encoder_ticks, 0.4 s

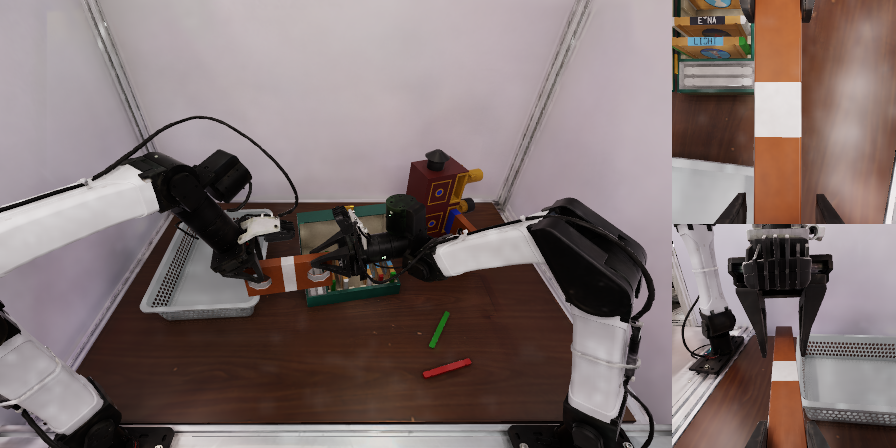R joints 44 112 66 39 -55 -5, 264 46 211, -16 98 -7, 99 16 -2, 21. L joints -36 88 83 -66 16 41, 244 160 203, 8 -41 -91, -99 -17 -1, 41. Camera -176 10 659, 77 0 -63, 0 -100 0
2545,3322,2797,2492,1417,1993,21,1634,3052,2997,1297,2234,2516,41

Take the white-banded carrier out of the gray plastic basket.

2545,3322,2797,2492,1417,1993,0,1736,2969,2931,1241,2266,2626,41
